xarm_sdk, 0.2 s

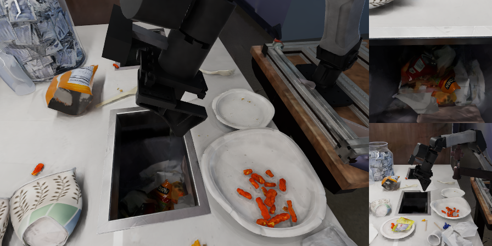R 452 195 97, 44 0 -90, 3 -100 1, 74. Camera 472 448 355, -8 -67 -74, -99 12 0
arm.set_servo_cartesian([452.1, 195.2, 97.4, 179.4, -26.1, 1.9])
arm.set_gripper_position(845)

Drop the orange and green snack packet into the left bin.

arm.set_servo_cartesian([444.1, 192.1, 117.3, 179.2, -26.7, 2.0])
arm.set_gripper_position(842)
